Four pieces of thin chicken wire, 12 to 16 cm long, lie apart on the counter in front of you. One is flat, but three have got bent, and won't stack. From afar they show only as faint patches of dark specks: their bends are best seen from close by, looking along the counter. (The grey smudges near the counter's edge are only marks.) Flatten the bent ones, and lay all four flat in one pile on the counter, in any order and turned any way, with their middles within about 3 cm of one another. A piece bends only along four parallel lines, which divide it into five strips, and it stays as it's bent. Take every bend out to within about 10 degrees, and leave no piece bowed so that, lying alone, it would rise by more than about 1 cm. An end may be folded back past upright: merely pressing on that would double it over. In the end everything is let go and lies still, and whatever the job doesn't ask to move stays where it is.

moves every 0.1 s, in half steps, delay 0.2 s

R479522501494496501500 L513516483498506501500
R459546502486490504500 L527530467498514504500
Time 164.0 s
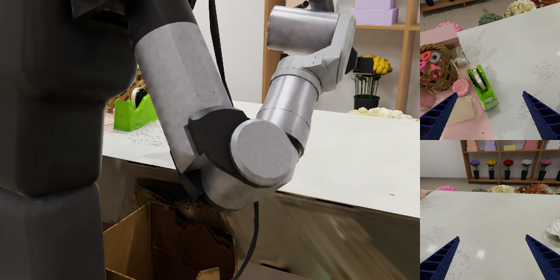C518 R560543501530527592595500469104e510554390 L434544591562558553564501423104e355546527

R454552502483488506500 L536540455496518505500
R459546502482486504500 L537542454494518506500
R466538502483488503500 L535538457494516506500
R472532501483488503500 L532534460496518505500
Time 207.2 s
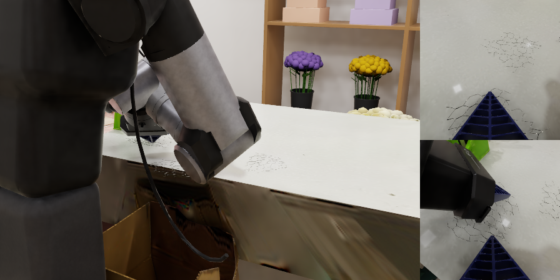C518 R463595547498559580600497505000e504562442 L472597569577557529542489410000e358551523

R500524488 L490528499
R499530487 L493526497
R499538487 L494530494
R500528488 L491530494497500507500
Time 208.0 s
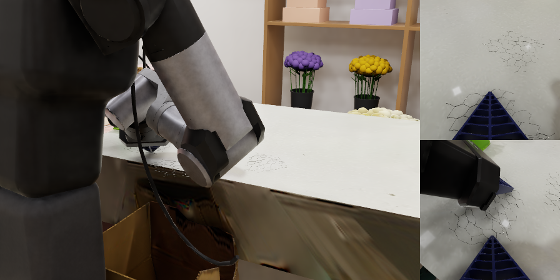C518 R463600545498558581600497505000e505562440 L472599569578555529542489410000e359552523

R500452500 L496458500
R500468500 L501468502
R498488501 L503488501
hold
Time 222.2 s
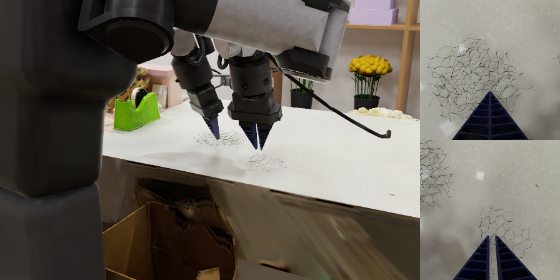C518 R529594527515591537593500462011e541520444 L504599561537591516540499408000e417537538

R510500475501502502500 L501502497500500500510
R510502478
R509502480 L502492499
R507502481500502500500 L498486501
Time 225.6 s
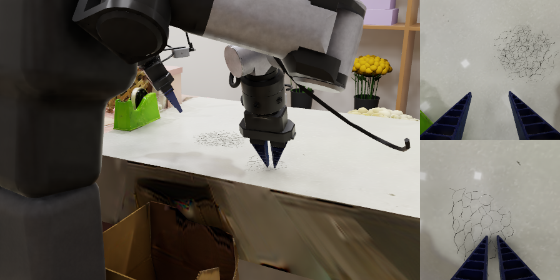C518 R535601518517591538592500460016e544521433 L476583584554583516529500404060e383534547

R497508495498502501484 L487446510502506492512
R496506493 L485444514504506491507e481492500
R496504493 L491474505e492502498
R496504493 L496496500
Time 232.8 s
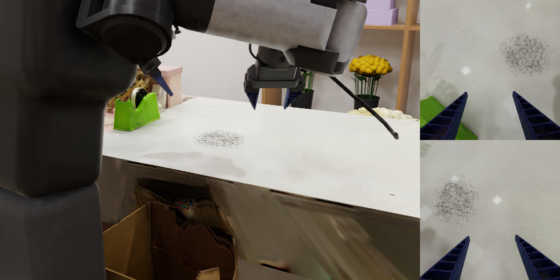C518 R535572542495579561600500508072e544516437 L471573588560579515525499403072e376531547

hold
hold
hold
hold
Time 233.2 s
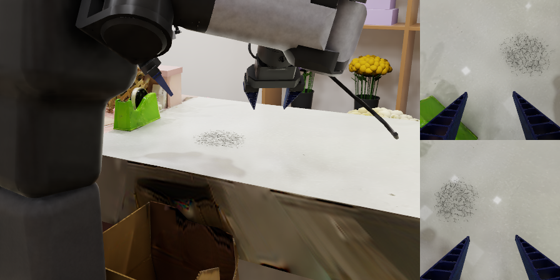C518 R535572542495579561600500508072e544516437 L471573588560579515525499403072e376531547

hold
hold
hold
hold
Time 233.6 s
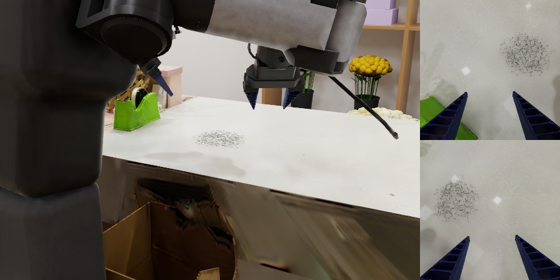C518 R535572542495579561600500508072e544516437 L471573588560579515525499403072e376531547

hold
hold
hold
hold
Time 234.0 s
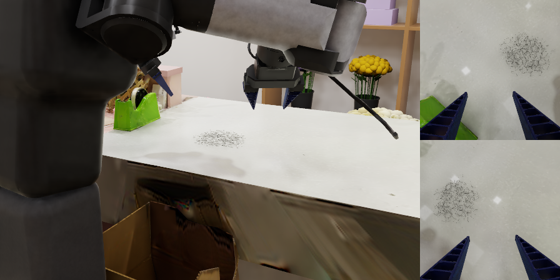C518 R535572542495579561600500508072e544516437 L471573588560579515525499403072e376531547

done
